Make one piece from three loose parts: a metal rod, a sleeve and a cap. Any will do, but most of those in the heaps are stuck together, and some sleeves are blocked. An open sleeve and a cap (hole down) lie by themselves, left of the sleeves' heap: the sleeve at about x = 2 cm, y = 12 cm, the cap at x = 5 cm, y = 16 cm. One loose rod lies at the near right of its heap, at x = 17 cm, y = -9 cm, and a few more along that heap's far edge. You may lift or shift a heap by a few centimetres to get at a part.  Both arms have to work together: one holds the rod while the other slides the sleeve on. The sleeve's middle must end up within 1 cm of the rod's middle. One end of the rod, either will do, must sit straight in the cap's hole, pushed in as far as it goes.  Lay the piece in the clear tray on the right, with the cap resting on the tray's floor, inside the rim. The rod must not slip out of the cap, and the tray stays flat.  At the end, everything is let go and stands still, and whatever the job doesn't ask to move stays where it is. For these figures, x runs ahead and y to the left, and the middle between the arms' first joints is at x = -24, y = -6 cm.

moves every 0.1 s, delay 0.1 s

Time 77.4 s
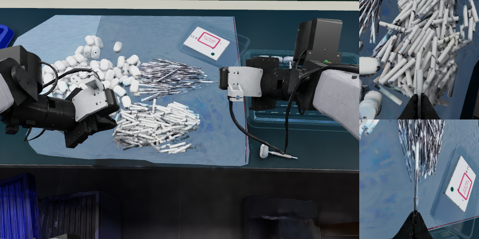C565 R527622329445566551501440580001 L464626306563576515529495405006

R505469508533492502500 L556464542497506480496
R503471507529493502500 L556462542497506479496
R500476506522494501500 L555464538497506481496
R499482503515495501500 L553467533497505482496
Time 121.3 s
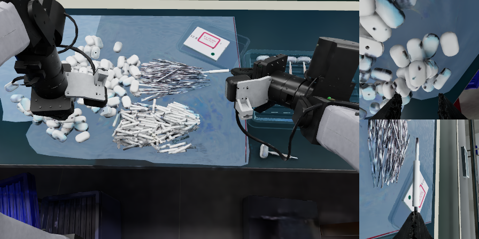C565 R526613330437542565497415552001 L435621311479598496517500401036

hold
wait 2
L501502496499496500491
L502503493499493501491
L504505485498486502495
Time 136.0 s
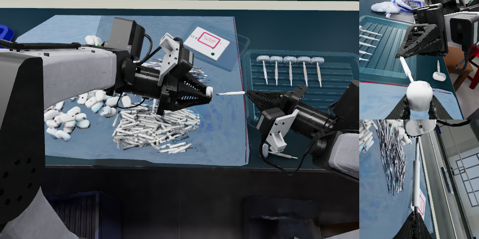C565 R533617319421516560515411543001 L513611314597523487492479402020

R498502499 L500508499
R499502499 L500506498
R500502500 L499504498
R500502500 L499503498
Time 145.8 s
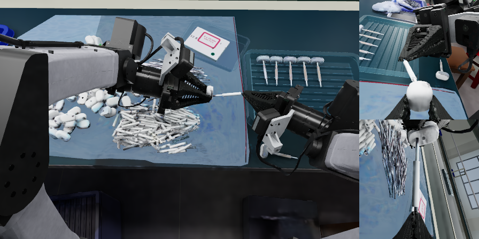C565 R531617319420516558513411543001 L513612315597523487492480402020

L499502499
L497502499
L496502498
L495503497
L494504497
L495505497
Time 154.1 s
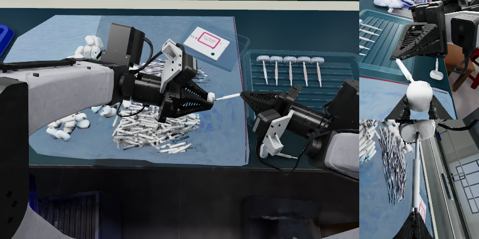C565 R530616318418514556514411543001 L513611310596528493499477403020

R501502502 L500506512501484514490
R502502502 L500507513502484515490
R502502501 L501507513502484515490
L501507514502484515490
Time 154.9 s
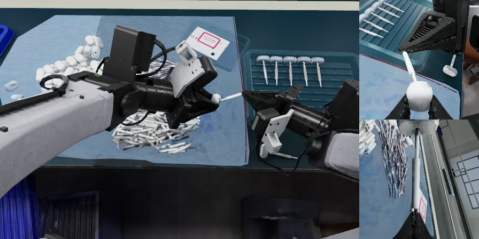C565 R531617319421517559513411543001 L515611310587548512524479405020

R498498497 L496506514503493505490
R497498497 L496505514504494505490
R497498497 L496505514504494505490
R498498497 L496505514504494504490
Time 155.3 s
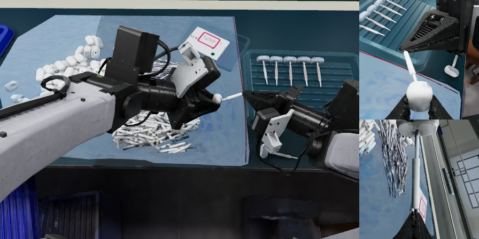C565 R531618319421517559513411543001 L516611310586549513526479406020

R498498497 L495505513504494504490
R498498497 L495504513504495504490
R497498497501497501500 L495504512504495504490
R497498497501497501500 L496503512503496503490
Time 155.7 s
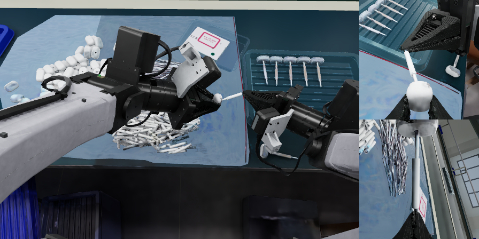C565 R532618319421517559513411543001 L516612310586550514527480406020

R497498497501497501500 L496503511503496503490
R497498497501497501500 L496503510503496502490
R497498497501497501500 L497502508502497502490
R497498497501497501500 L498501505
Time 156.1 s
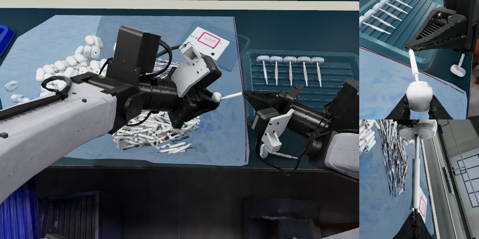C565 R532618319421517559513411543001 L515612311584552517530482406020

R497498497 L500500503
R498498498 L500500502
R498498498 L500500502
R498499498
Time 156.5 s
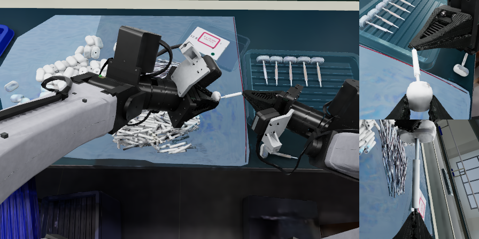C565 R531617319421517559512410542001 L515613312583552518531483406020

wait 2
L501499500501499500490
L502499499502497501490
L503499499502498498490
L502499498502499495490
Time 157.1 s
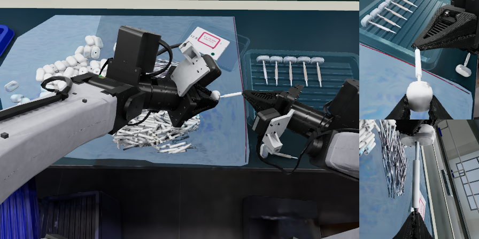C565 R531617319420516558512410542001 L515613313583552520532484407020

L502498497500502496490
R498499499 L503497496498505498490
R498499499 L504498495498505500490
R498499499 L505497495498503501490
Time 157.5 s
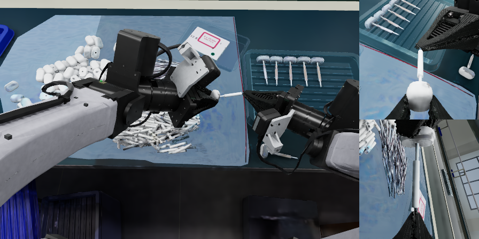C565 R532617319421516558512410542001 L515613313583551521533485407020

R497499499 L504497495498503501490
R497499499 L504497495498503500490
R497499499 L502497496498503500490
R497499499 L503497496499503500490
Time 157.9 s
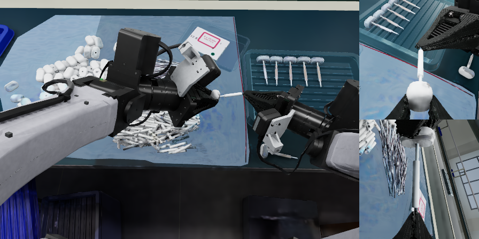C565 R532617319421516558513410542001 L515613313583551521533484407020

R498499500 L503497495498503500490
R498499500 L503497495498503500490
R498499500 L503497496499503500490
R498499500 L503497496499503500490
R498499499 L503497495500501500490
R498499500 L504496494501499501490
R498499500 L504496494501500498490
R498499500 L504496494501501496490
R498499499 L504496494499504496490
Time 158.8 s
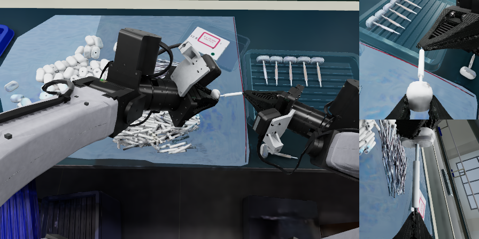C565 R532617319421516559513410542001 L515613314583552522535485407020

R497499499 L504496493497507498490
R497499499 L504497493497506500490
R497499499 L505496492498505501490
R497499499 L505496492498504500490
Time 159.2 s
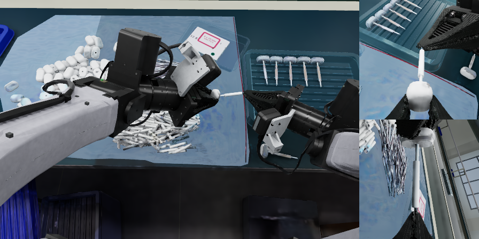C565 R532617319421516559512410542001 L515613314583552522534485407020

R497499499 L504496493498503500490
R497499499 L504496493498503500490
R497499499 L504496493498503500490
R497499499 L504496493498504499490
R497499499 L504496493498504499490
R497499499 L504496493498504499490
R497499499 L504496493498503500490
R497499499 L504496493495503499490
R497499499 L504496492491502499490
R497499499 L504495492489502499490
R498499499 L504495492489502499490
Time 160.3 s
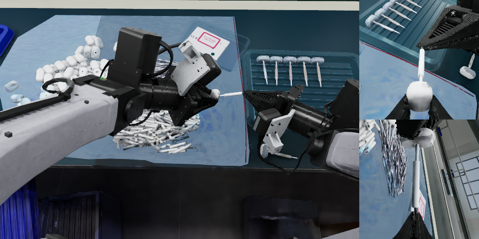C565 R532617319420516558513410542001 L515613314582553521535483408020

R498500499 L505496493496504499490
R498500499 L505496493503506499490
R498500499 L505496493508507500490
R498500499 L505496494512508501490
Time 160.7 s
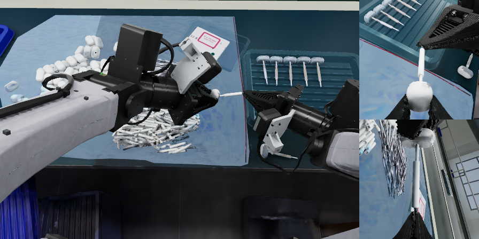C565 R532617319420516558513410542001 L515613314582554520535481408020

R498500499 L505496493510507500490
R498500499 L505496493507506499490
R498500499 L505496492501503497490
R498499499 L505496492497501497490
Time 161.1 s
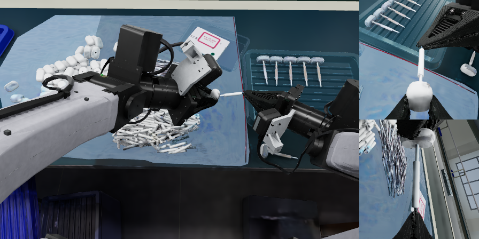C565 R532617319420516558513410542001 L515613314582554521533486406020

R498499499 L505496491497501497490
R498500499 L505496492497502497490
R498500499 L505496492498502497490
R498499499 L505496492499503497490
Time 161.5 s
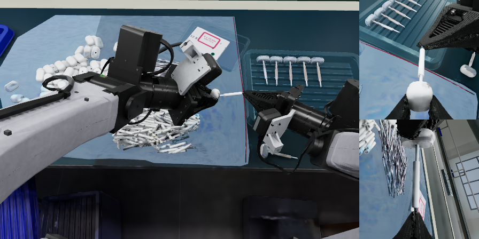C565 R532617319420516558513410542001 L515613314582554521534485407020

R498499499 L505496492499503498490
R498500499 L505496492499503498490
R498500499 L505496492499503498490
R497499499 L505496492499503498490
R497500499 L504496492499503498522
R498500499 L504496492499503498522
R498500499 L504496493499503498518
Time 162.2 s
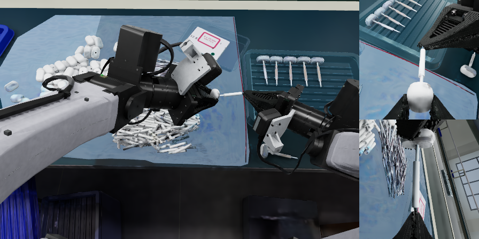C565 R531617318419515556513410542001 L515613314582553521534485407031

R505505505498505498500 L503498491498503498500
R507506507498506497500 L500498492498503498500
R507506507498507497500 L498497493498503498500
R508507507497507497500 L492494492498503498500
R509507507496508497500 L486490490498503498500
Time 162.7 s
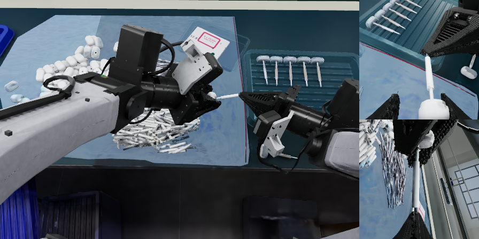C565 R529616317416513553513410542001 L516613314582553521534485407040

R517508507493511495500 L473487488497503502493
R524509507488514494500 L462485487497504506493
R534510508482518493500 L450489487495506515500
R544508511479521490500 L442492489494507522500
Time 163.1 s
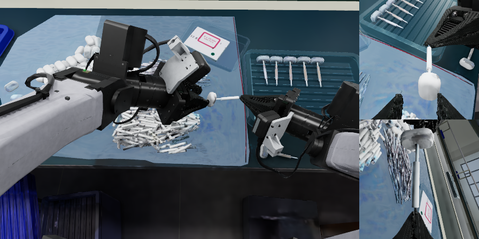C565 R531618317419518556516415549001 L508610314580556521535486407034

R548510511474520490500 L436499484492509529500
R547514506470518491500 L431510477488510534500
R545516502466515494500 L427518473484510537500
R543518498464513496500 L425522472482509539500
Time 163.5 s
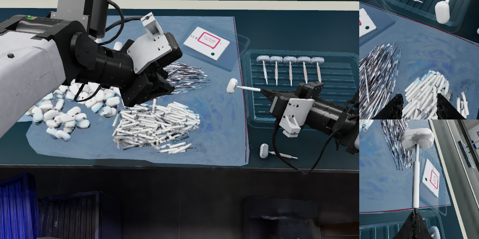C565 R542618321430532563521424562001 L493605318567571522535496406034

R541522495461511499500 L423521471481509539500
R538525491459510501500 L422516471482509539500
R536523488459508503500 L421513472482509539500
R535520487460507504500 L421511472482509539500
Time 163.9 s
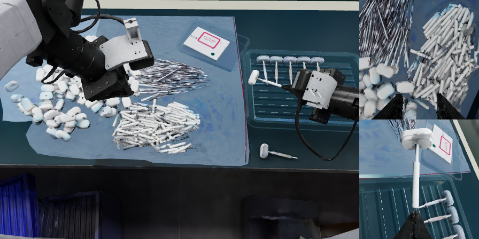C565 R556621324437554556530450581001 L469609318533593514531503405034

R534518486460506505500 L422510473482508538500
R532517484460506507500 L423509474482508538500
R529516482461506508500 L433511476483507532500
R527516480462506509500 L442514478485506527500
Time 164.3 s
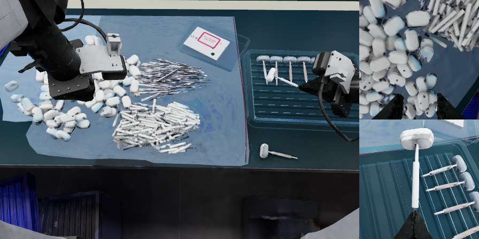C565 R567625327437566541538480590001 L449612317499600507526507404034

R521518478468505507500 L458518479487505518500
R516520477473504504500 L470525480488504511500
R509518477479502502500 L480526481488503506500
R508515482485501500500 L486523483489502504500
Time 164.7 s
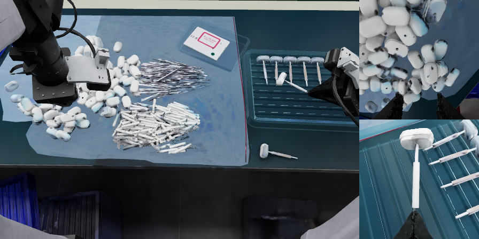C565 R573631325434570528542504590001 L438617316482598503523507403034

R507509486489501499500 L490515484491502502500
R507506488491501499500 L492511483491502502500
R507505488492501499500 L493508482491501501500
R507504489493500499500 L494507481490501501500
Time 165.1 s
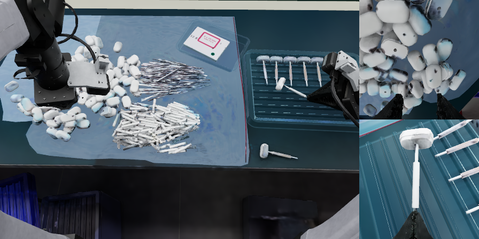C565 R573633324434571525543509590001 L437620316481598503522508403034

R506504489493500499500 L494507480490501501500
R506504489493500499500 L494507480489501501500
R505503491494500500500 L495507481490501501500
R504503493496500500500 L498505483491501500500
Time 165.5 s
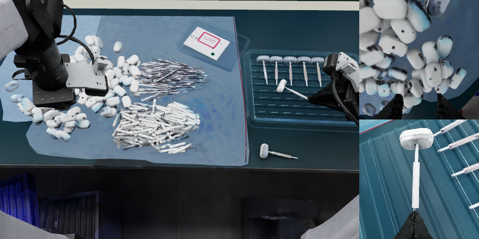C565 R574633322434572522543511590001 L435620315480598502522506403034

R501502496 L500503486493501500500
L500501491496500500500
L500500495
L500500498
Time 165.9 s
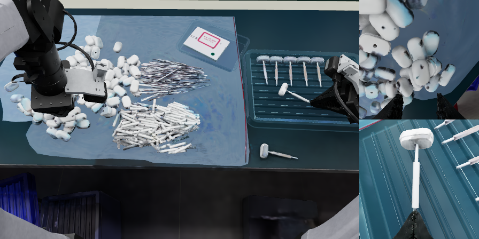C565 R575634321435573520543514589001 L435621312479598496521500402034

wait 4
R499502500
R500504499
R499506497
R499509496
R500510496
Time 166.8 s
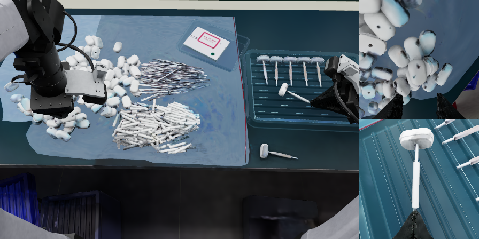C565 R575634321434573520543515589001 L435621311479598495521499402034

R501511497
R502513498
R502513499
R502513501
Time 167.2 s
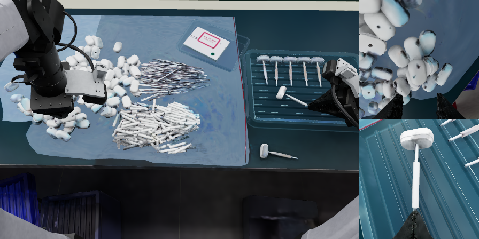C565 R574635319434572519543517589001 L435621311479598495521499402034

R502514502503500498500
R501515502
R500516502
R500516503
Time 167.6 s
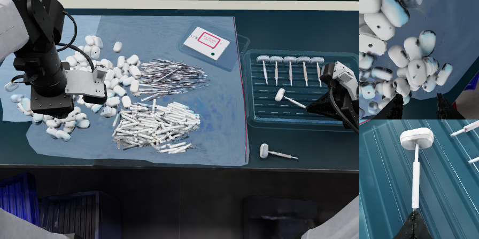C565 R574637319434573519543516589001 L435621311479598495521499402034

R499515503
R500500500500500500500
hold
hold
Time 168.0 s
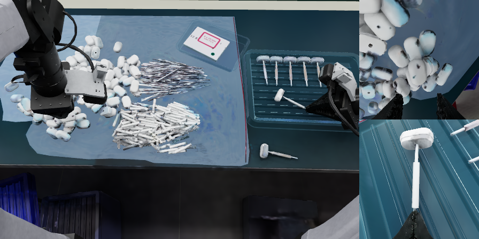C565 R574638319434572520543516589001 L435621311479598495521499402034

hold
R500500500500500500514 L500503501
R500500500500500500514 L499505501500498500500
R500500501500500500511 L499510502500496500500
L498515502500495500500
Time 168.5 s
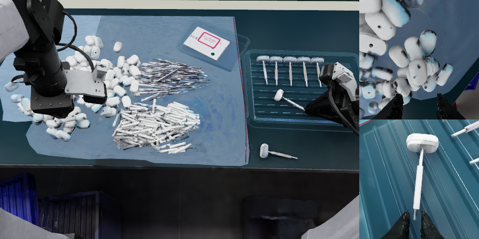C565 R573637319433572519543517588014 L435622312479598495522499402034

R501500502 L498517501500495500500
L498517501500495500500
R501493502 L499514501501496500500
R501486502 L500512501
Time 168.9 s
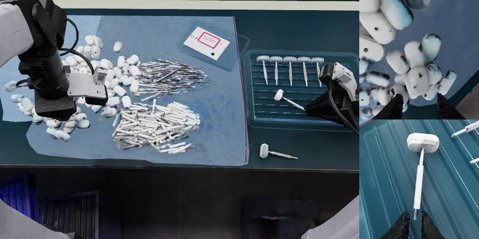C565 R573637319433572519543517588014 L434625312480598493526499403034

R502473501 L501511500
R503461500 L501511500
R507449496 L500510501
R510440492 L500509500
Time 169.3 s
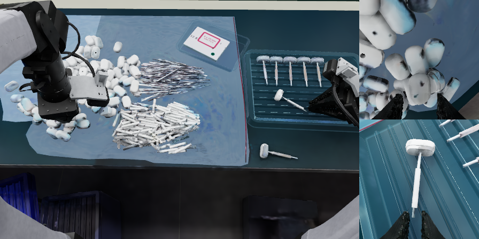C565 R574634320433572519543517588014 L434628312480598494528500404034

R511441490 L501506500
R508445488 L501505499
R501459489 L501504499
R497470490 L501504499
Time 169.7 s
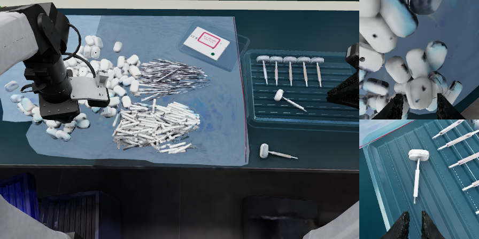C565 R579622319434572520545517588014 L434629312480598494528500404034

R494477491 L501504499
R495479492 L501503499
R496479493 L501503499
R497479494502499499500 L501503499
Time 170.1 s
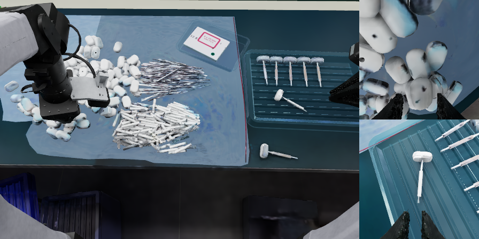C565 R579621319433572519544518588014 L434629312480598494528500404034

R496481494 L501503499
R496486494 L501503499
R495493494 L501503499
R495498494497500503500 L501503499
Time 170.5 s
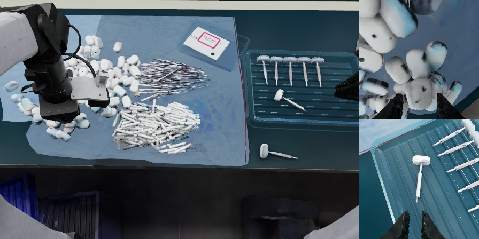C565 R579616319436573521544513589014 L434629312480598494528500404034

R495499494497500503500 L501503499
R495499494497500503500 L501503499
R495499494496500503500 L501503499
R495499495496500503500 L501503499
R495499495496500503500 L501503499
R495499495496500503500 L501503499
R495499495497500503500 L501503499
R495498495497500503500 L501503499
R495498495497500503500 L501503499
R495498495497500503500 L501503499
R495498495497500503500 L501503499
R495498495497500503500 L501503499
R495498495497500503500 L501503499
R495498495497500503500 L501503499
R495498495497500503500 L501503499
R495498495497500503500 L501502499
R495498495497500503500 L501501499
R495498495497500503500 L501500499
R495498495497500503500 L501499500
R495498495497500503500 L501499500499501500482
R495498495497500503500 L501499500499500500482
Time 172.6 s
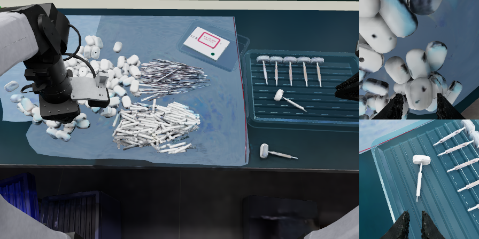C565 R580616318436574522544512589014 L434629312480598493528499404030

R495498495497500503500 L500499502500501500490
R495498495497500503500
R495498495497500503500 L500498501
R495498495497500503500 L500498501
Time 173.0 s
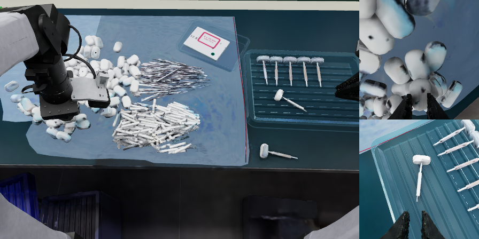C565 R580616318436574522544512589014 L434630312480598493528499404016

R495498495497500503500 L500498501
R495498495497500503500 L500498501
R495498495497500503500 L500498501
R495498495497500503500 L500498501
R495498495497500503500 L500498501
R495498495497500503500 L500498501
R495498495497500503500 L500498501
R495498495497500503500 L500498501
R495498495497500503500 L500498501
R495498495497500503500
R495498495497500503500
R495498495497500503500
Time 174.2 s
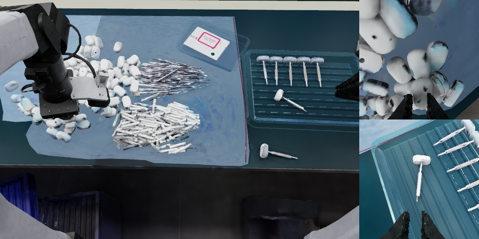C565 R580616318436574522544512589014 L434629312480598494527499404016

R495498495497500503500
R495498495497500503500
R495498495497500503500
R495498495497500503500
R495498495497500503500
R495498495497500503500
R495498495497500503500
R495498495497500503500
R495498495497500503500
R495498495497500503500
R495498495497500503500
R495498495497500503500
R495497495497500503500
R495497495497500503500
R495497495497500503500
R495497495497500503500
R495496495497500503500 L500501500
R495496495497500503500 L500503500
R495496495497500503500 L500504500
R495496495497500503500 L500506500
R495496495497500503500 L500507500
R495496495497500503500 L500508500
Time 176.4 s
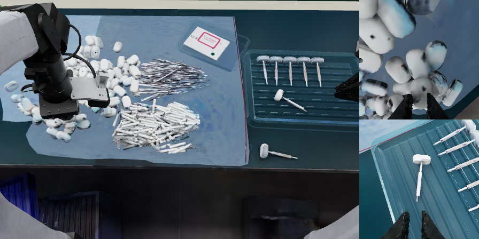C565 R580617318436573521544513589014 L434629312480598493527499404016

R494496494497500503500 L500507500
R494496494497500503500 L500506500
R494496494497500503500 L500506500
R494497494497500503500 L500506500
R494497494497500503500 L500506500
R494497494497500503500 L500500500
R494497494496500503500
R494497494496500503500 L500499500
R494497494496500503500 L500498500
R494497494496500503500 L501497499
R495497493496500503500 L501496499
R495497493497501503500 L501495499
R495497494497501503500 L500494499
R494497494496500503500 L500494498
R494497494497500503500 L501493498
R494497494497500503500 L501492498
R495497494496500503500 L501492498
R494497494497500503500 L501492500
R494497494497500503500 L502491501
R495497494496500503500 L504491503
R494497494497500503500 L505491505
R495497494497500503500 L507491507
R495497494497500503500 L508493507
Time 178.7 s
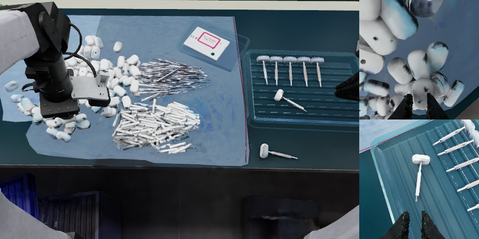C565 R580616319436574521544512589014 L434629313480598494527499404016

R494497494497500503500 L508494506
R494497494497500503500 L508495505
R494497494497500503500 L507495505
R495496494497500503500 L506495505
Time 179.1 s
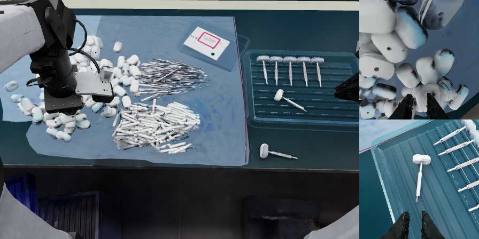C565 R580617318435573521544513589014 L436629315480598494527500404016

R495496495497500503500 L505495503
R495496495497500503500 L504495502
R495496495497500503500 L504496501
R495496495497500503500 L504496501
